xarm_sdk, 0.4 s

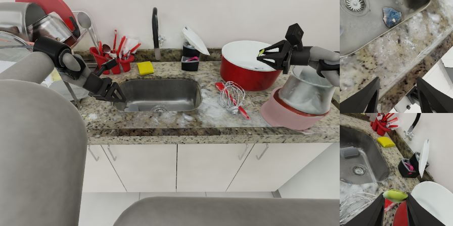R 628 -245 246, 58 77 -26, 77 -42 47, 26. L 527 262 126, 18 -58 -79, -50 -75 43, 46. Base. Camera 65 59 532, 70 3 -72, 2 -100 -2
right.set_servo_cartesian([627.6, -245.4, 246.1, 119.2, -57.4, 117.8])
right.set_gripper_position(248)
left.set_servo_cartesian([527.5, 262.0, 126.3, 151.5, -25.3, -20.8])
left.set_gripper_position(434)
base.move(0.0, 0.0, 0.0)

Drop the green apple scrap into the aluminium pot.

right.set_servo_cartesian([626.1, -299.0, 240.5, 132.7, -60.0, 102.1])
right.set_gripper_position(190)
left.set_servo_cartesian([521.1, 317.0, 106.6, 159.0, -18.3, -18.6])
left.set_gripper_position(433)
base.move(-0.1, -0.1, 0.0)
